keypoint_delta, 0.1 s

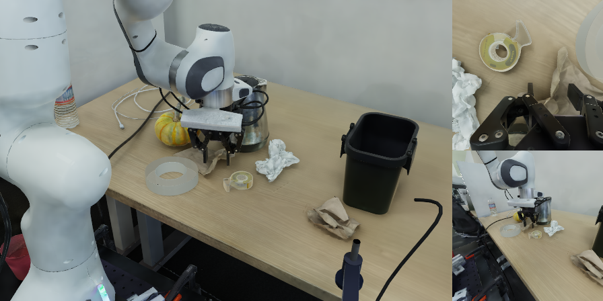R -27 668 982, 0 100 0, -98 0 19, 55. Camera 695, 0 55 84, 100 1 0

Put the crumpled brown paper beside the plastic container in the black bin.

R500504500461500508539500492
